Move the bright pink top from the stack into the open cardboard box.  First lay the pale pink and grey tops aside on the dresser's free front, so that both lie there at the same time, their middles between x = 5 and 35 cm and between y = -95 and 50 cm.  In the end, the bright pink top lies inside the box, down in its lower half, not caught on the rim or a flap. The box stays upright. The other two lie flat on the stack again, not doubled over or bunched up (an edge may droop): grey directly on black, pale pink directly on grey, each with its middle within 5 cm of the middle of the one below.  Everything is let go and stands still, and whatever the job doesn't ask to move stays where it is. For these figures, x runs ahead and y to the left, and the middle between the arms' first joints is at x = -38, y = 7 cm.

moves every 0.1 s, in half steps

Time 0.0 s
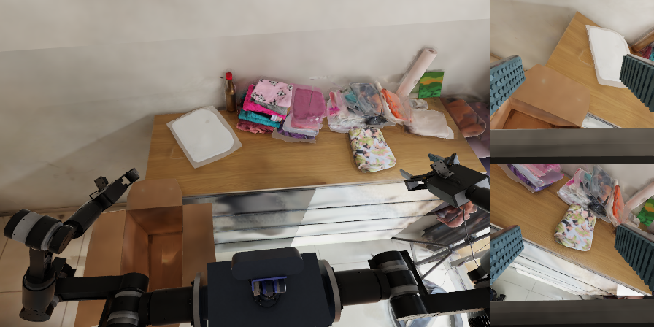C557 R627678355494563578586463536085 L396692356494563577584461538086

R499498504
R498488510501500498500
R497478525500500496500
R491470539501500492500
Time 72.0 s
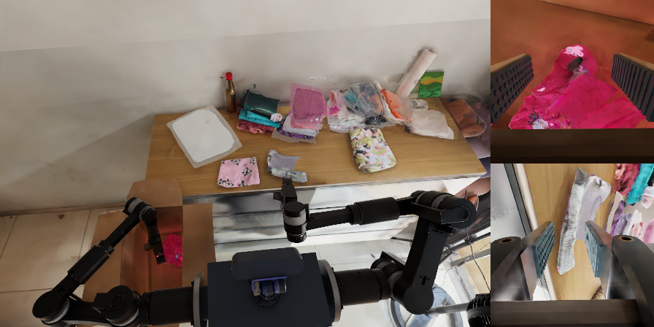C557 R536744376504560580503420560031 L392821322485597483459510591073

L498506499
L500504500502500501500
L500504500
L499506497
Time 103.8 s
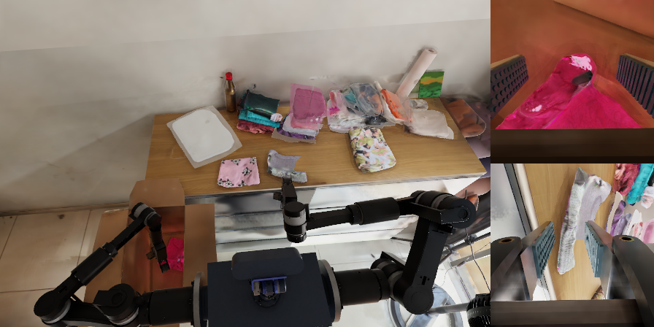C557 R536744376504560580503420560031 L394826313483596476447512584081

L498506499502502501500
L500506500
L500504500
L500504500
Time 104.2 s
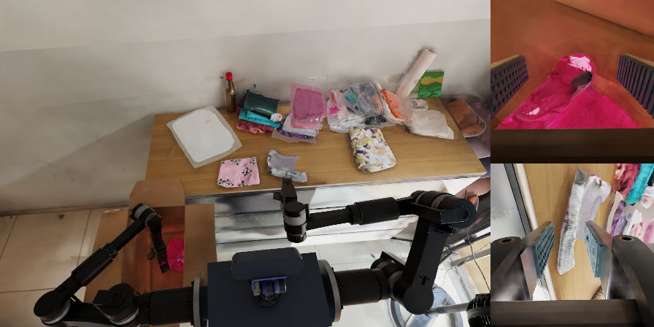C557 R536744376504560580503420560031 L394827313483596477447511584081

L500506500
L501506498
L501504498
L500504500
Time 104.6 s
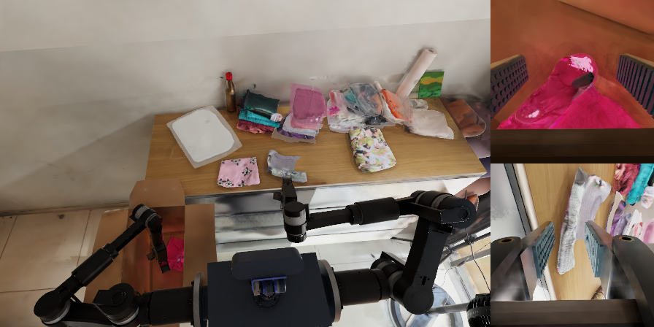C557 R536744376504560580503420560031 L394827313483596477448511585081

L498506499
L498506499
L500506500
hold
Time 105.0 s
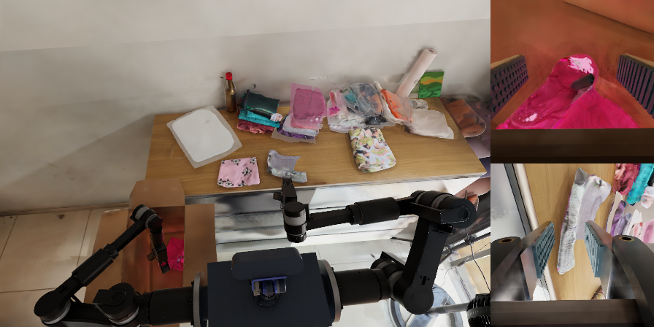C557 R536744376504560580503420560031 L394829313483596477448511584081

hold
hold
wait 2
L500500500502502501460
L500500500500502500460
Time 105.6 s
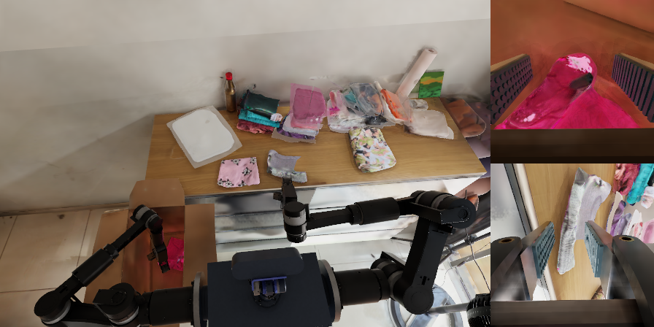C557 R536744376504560580503420560031 L394829313482596478448510585065

L500500500500500500460
L500500500500500500460
L500500500500500500465
L500500500500500500478
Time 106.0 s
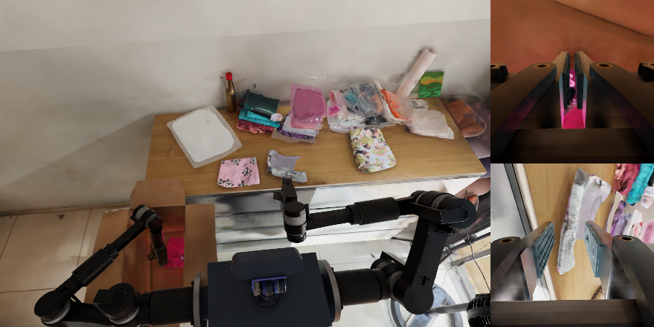C557 R536744376504560580503420560031 L393829313482596478448510585002

L500500500500500500495
hold
hold
hold
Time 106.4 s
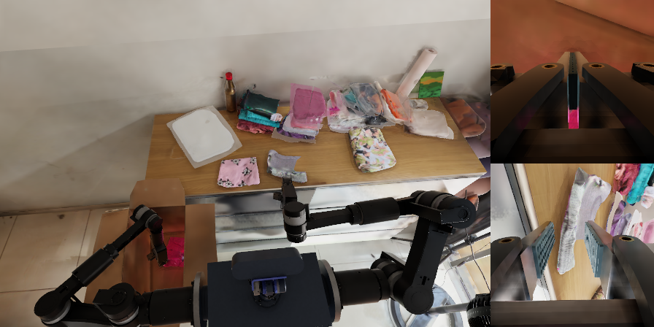C557 R536744376504560580503420560031 L393829313482596478448510585000

hold
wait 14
L510456508498486499540
L519414518497470497540
L517432522501466496537
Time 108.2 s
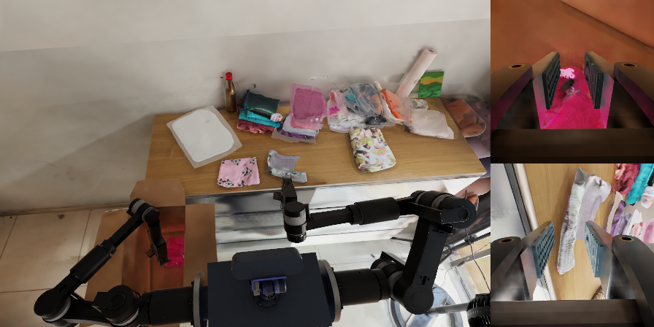C557 R536744376504560580503420560031 L396819315487596475437512576031

L513466520507466498517
L510484519507468498500
L508490518507472498500
L506492511504480500500
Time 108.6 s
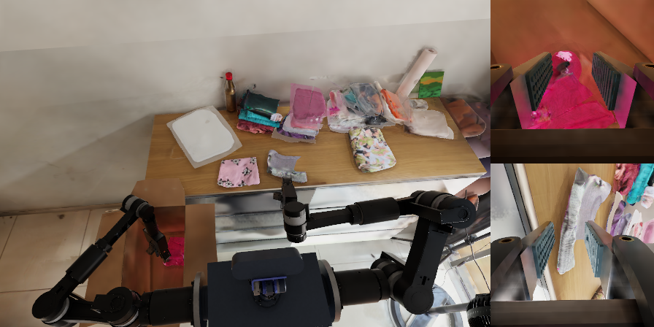C557 R536744376504560580503420560031 L398815318493597477421509561039

L506494511504482500500
L506496513504480500500
L506496513504482500500
L505496510504486500500
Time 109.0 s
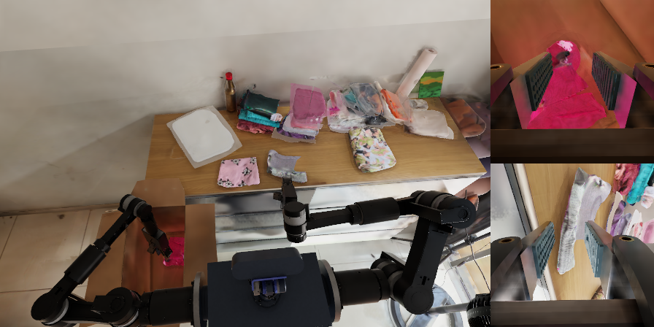C557 R536744376504560580503420560031 L399814321496598479414507550039

L505496509504486500500
L505496509504486500500
L503496508503488499500
L503498508503490499500
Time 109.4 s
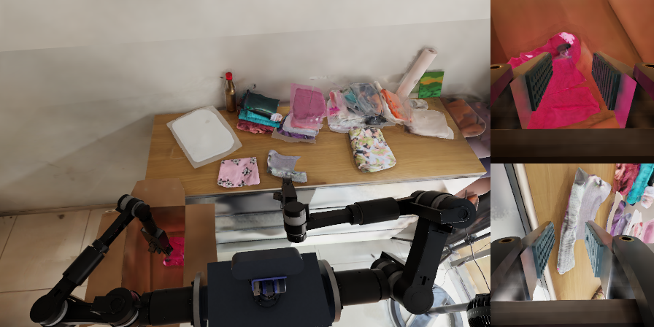C557 R536744376504560580503420560031 L400813322499598481409507542039

L503498508503490499500
L502498507503492499500
L502498505502494501500
L503498503502494501500
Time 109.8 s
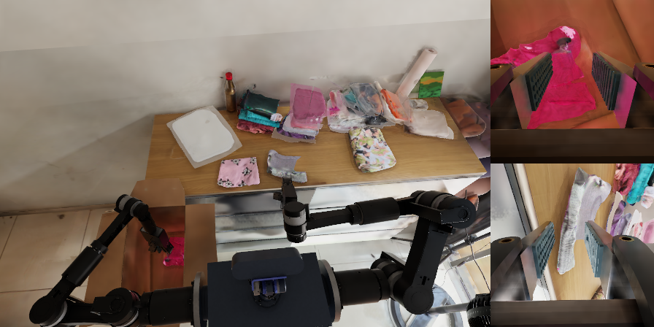C557 R536744376504560580503420560031 L400813324500598483407506536039

L503498503502494501500
L502498505503494499500
L502500505503494499500
L502500505502494501500
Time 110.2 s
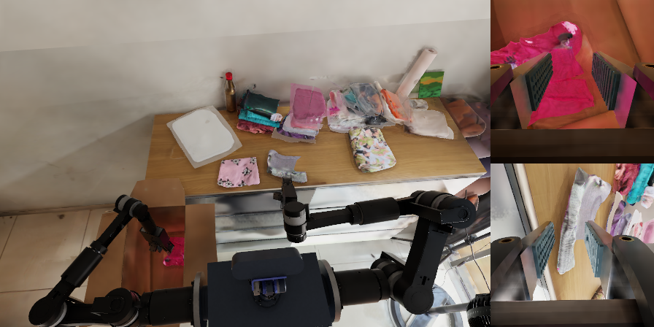C557 R536744376504560580503420560031 L401813324501599484405506532039

L503498503500494500500
L502498505500494500500
L502498505503494499500
L500498504503494499500
